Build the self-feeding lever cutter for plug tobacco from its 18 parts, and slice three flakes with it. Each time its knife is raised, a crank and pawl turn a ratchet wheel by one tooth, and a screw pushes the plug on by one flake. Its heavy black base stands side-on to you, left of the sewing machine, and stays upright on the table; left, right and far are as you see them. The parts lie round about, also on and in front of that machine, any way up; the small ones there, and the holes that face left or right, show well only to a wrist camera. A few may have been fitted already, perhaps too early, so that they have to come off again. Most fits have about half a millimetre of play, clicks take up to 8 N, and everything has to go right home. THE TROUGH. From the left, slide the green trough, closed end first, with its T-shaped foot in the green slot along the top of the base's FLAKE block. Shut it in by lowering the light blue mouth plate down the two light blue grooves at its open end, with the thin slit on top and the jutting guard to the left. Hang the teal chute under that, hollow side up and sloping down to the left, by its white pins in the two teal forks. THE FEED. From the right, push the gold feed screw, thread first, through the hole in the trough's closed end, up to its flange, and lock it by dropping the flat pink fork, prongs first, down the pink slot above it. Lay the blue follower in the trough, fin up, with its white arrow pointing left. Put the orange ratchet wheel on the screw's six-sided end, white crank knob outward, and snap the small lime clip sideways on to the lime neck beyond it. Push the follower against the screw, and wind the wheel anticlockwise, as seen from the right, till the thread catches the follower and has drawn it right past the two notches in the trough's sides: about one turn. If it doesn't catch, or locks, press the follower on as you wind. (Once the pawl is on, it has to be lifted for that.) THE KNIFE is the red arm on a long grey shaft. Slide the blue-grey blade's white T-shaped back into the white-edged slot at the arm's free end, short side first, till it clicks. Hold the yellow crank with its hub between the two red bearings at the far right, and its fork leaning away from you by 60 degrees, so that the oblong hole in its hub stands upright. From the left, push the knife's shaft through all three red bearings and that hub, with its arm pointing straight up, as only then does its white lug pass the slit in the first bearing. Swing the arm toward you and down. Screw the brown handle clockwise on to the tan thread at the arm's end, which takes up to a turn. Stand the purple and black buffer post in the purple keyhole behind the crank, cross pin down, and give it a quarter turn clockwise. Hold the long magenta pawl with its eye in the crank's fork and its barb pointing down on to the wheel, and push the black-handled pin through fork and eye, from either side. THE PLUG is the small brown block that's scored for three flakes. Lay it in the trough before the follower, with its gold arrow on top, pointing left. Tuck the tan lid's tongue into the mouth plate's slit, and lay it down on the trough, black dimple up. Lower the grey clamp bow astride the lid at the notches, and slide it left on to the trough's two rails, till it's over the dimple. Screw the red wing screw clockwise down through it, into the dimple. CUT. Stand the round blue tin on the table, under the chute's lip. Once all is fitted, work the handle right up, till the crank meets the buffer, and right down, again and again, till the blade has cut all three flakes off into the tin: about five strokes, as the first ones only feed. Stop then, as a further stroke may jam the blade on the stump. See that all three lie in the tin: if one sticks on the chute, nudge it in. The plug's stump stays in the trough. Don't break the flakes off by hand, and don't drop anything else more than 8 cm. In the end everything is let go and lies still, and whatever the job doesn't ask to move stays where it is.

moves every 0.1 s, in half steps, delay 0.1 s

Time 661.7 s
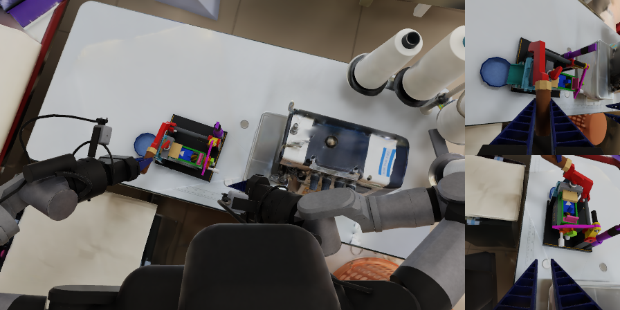C579 R495756277431567528519480596021e601677261 L445753297556570544582445485021e376664223

L497516494519498494490e504538457
L497518494517498493490e508550446
L498510498511498494490
L498508500509496494490
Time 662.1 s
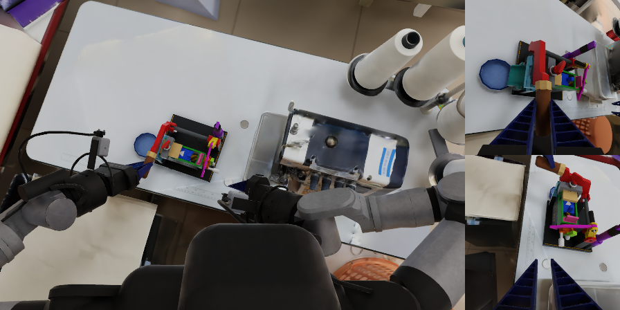C579 R495756277431567528519480596021e601677261 L445757295558563551580444478021e377671215

L498506500509498496490
L498506500509498496490
L498506500507498497490
L498506500507498495490
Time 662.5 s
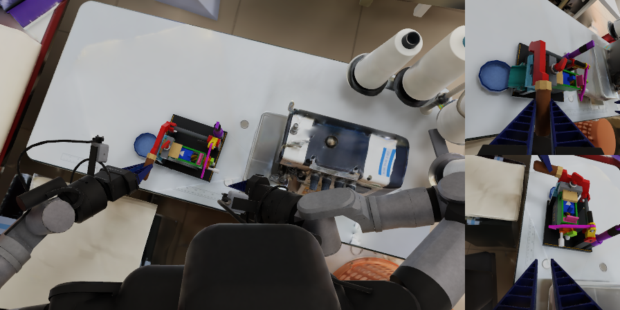C579 R495756277431567528519480596021e601677261 L445759294559559555579444475021e379678208

L498506500507498497490
L498502502506498497490
hold
hold
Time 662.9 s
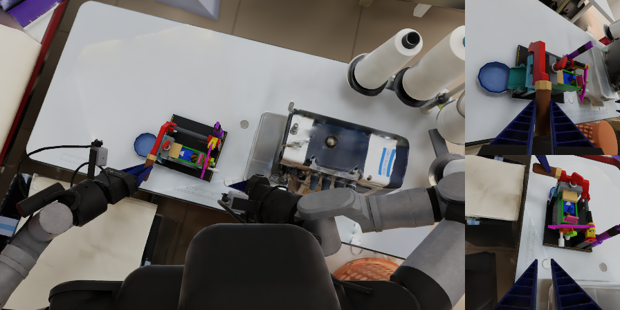C579 R495756277431567528519480596021e601677261 L445759294560555558578444473021e381681205

hold
hold
L501486508485498505490
L506474513473498509490
L505472513481502510490
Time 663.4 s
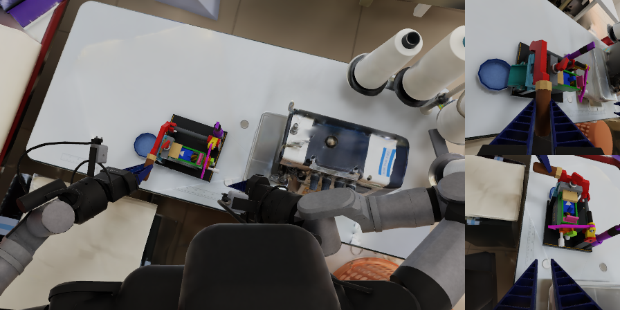C579 R495756277431567528519480596021e601677261 L445758295558563552580443480021e378674212

L505468517479502508490
L506464521472502511490
L509460527468502514490
L510460531468502512490
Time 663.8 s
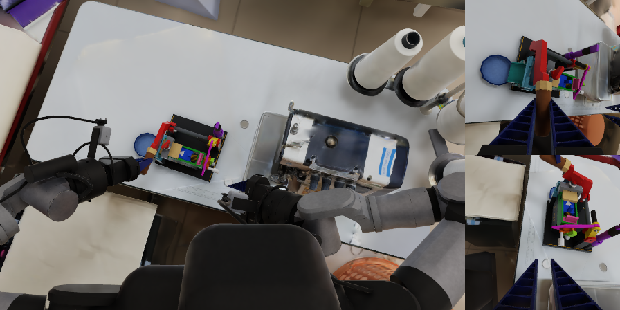C579 R495756277431567528519480596021e601677261 L446751298553576537584446492021e376662229

L510464533468502512490
L511466537468500512490
L511468539468500512490
L512470541465500511490
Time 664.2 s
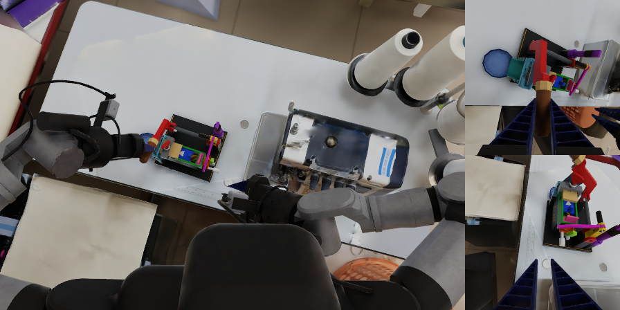C579 R495756277431567528519480596021e601677261 L448745304545588516588453504021e382664243

L512474543465500511490
L512476543466500512490
L512482541470498512490
L511486537475498509490
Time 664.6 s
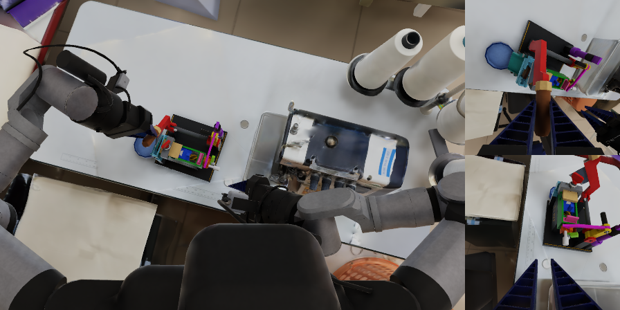C579 R495756277431567528519480596021e601677261 L450740311538592492592464514021e394668261

L510490533477498506490
L508490531479498506490
L506494519489498504490
L502498510
